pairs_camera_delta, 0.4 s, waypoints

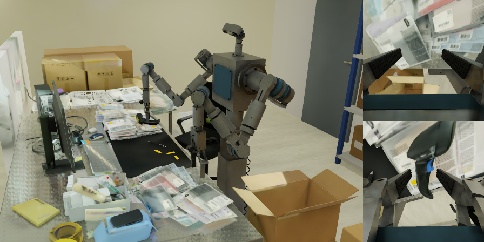R -233 -8 2369, 2 94 34, -3 -34 94, 61. L 75 237 1550, 2 94 35, -34 -32 89, 93. Camera 886, 0 -94 -34

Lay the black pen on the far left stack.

R: position x=+1 y=-35 z=-22 rotation rx=+0.1 ry=+10.1 rz=+4.3 grip=+1 | L: position x=-1 y=+0 z=-3 rotation rx=-0.1 ry=+0.0 rz=+0.0
